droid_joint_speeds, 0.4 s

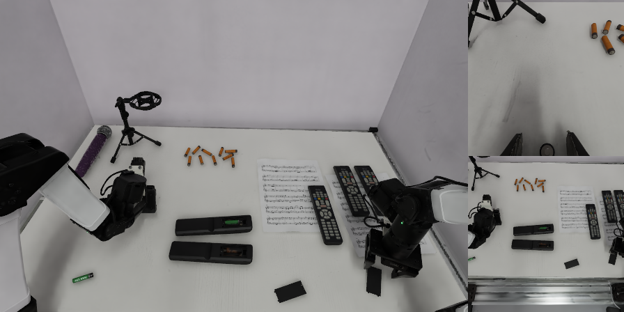R joints 17 76 36 -50 -1 38, 173 -342 32, -1 1 -100, 35 94 1, 56. L joints -29 110 34 44 -27 -16, 401 265 33, 87 4 -49, 3 -100 -2, 40. Camera -176 7 670, 76 0 -65, 1 -100 2

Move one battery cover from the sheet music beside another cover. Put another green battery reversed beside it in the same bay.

[-0.01, 0.13, -0.02, 0.09, -0.01, -0.03, 0.41, 0.00, 0.00, 0.01, -0.02, 0.00, -0.01, 0.57]
